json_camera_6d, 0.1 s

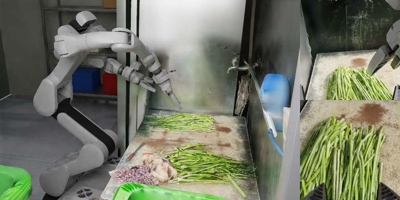R 171 30 1964, 52 79 33, 8 34 -94, 69. L 46 -81 2074, 89 42 -17, -33 34 -88, 118. Camera 840, 0 -94 -34
{"right": {"position": [0.171, 0.030, 1.964], "rotation": [0.849, -0.515, -0.116, 0.079, 0.342, -0.936], "gripper": 0.069}, "left": {"position": [0.046, -0.081, 2.074], "rotation": [0.315, -0.840, -0.442, -0.332, 0.339, -0.880], "gripper": 0.118}}

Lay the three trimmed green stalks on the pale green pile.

{"done": true}
